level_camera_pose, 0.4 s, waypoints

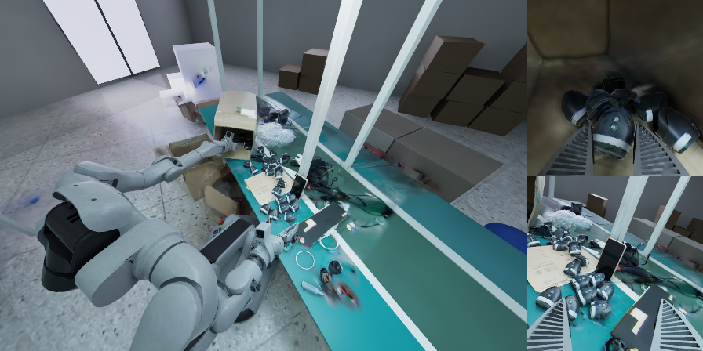R 89 685 361, 45 40 80, 89 -31 -35, 119. L -212 811 1107, 18 51 84, 95 14 -29, 57. Camera 871, 1 73 68, 100 -1 0
R522671340545540580589469465119 L447703527518551584595514471057

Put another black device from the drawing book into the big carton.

L447702529519550584594515471053
